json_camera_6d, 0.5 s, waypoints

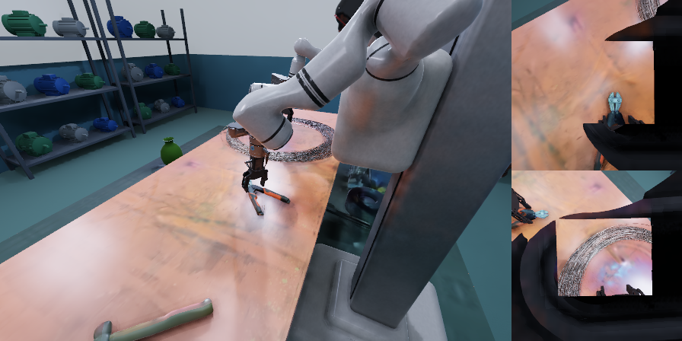R 138 -242 1062, -16 81 57, -40 -58 71, 62. L -4 53 779, -8 79 61, 85 -27 46, 62. Camera 472, 0 -86 -52
{"right": {"position": [0.138, -0.242, 1.062], "rotation": [-0.901, 0.114, -0.419, -0.403, -0.578, 0.710], "gripper": 0.062}, "left": {"position": [-0.004, 0.053, 0.779], "rotation": [-0.525, -0.550, 0.649, 0.848, -0.270, 0.456], "gripper": 0.062}}

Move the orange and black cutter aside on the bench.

{"right": {"position": [0.139, -0.243, 1.062], "rotation": [-0.902, 0.112, -0.417, -0.401, -0.578, 0.711], "gripper": 0.062}, "left": {"position": [-0.005, 0.061, 0.783], "rotation": [-0.523, -0.549, 0.652, 0.849, -0.266, 0.457], "gripper": 0.058}}
